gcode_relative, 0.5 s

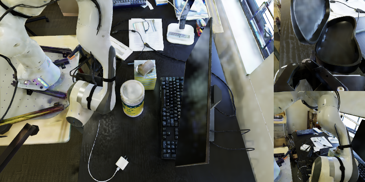R 313 -25 70, 29 86 -42, 95 -30 4, 72. Camera 442 -538 880, 3 45 -89, 100 -7 0

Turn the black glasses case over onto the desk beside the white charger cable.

G91 G1 X0.1 Y0.2 Z-27.9 A-0.1 B0.3 C0.0 S31.8
